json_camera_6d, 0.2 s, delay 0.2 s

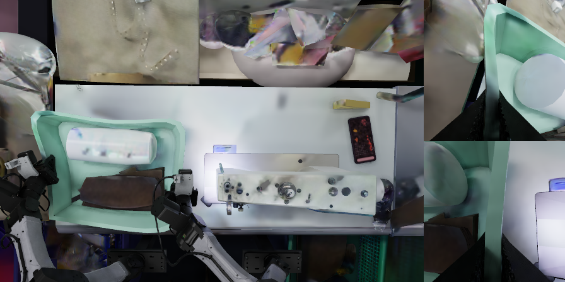R -111 135 1037, -19 -53 83, 97 0 22, 18. L -533 59 1024, 3 -69 72, 95 -21 -24, 16. Camera 1098, 1 3 -100
{"right": {"position": [-0.111, 0.135, 1.037], "rotation": [0.120, -0.847, -0.518, 0.975, 0.003, 0.222], "gripper": 0.018}, "left": {"position": [-0.533, 0.059, 1.024], "rotation": [-0.316, -0.693, -0.648, 0.948, -0.211, -0.237], "gripper": 0.016}}

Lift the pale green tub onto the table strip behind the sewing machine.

{"right": {"position": [-0.111, 0.130, 1.004], "rotation": [0.143, -0.824, -0.548, 0.972, 0.014, 0.233], "gripper": 0.000}, "left": {"position": [-0.532, 0.060, 0.993], "rotation": [-0.327, -0.675, -0.661, 0.945, -0.213, -0.249], "gripper": 0.000}}
